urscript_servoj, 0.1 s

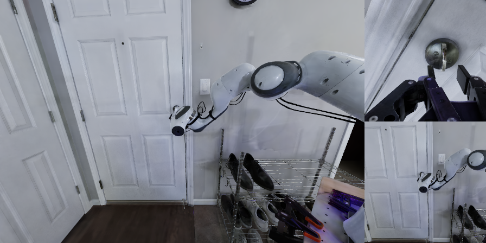R joints 7 55 11 -69 -132 115 103, 918 59 311, 83 -53 16, 53 67 -52, 35. Camera 144 553 473, 79 -55 -27, -58 -81 -4
servoj([0.1154, 0.9652, 0.1901, -1.2078, -2.3083, 2.0066, 1.8043])
rq_move(155)

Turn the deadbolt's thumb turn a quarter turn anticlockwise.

servoj([0.0959, 1.0329, 0.1943, -1.0751, -2.3049, 2.0892, 1.7436])
rq_move(153)
